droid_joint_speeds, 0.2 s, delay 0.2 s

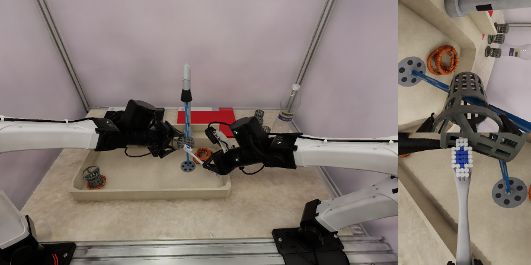R joints 52 69 42 -13 -10 19, 195 -103 150, 33 71 -63, 67 -64 -37, 12. L joints -53 98 68 -6 4 -86, 286 -4 170, 43 -70 -57, 29 -49 82, 56. Camera -199 -35 638, 75 -7 -66, -7 -100 2

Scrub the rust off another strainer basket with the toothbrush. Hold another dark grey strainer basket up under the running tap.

[-0.41, -0.28, -0.02, -0.28, -0.09, -0.39, 1.00, 0.01, -0.01, -0.03, 0.03, 0.00, -0.01, 0.83]
